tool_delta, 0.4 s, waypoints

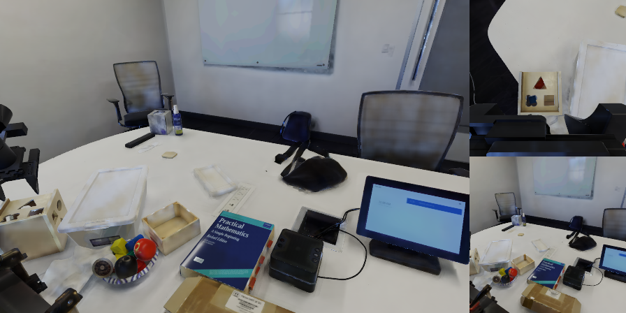R -582 376 534, -16 90 40, 93 0 37, 73. Camera 587, -1 46 89, 100 2 0

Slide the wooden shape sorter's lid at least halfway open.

R498501511501499499455
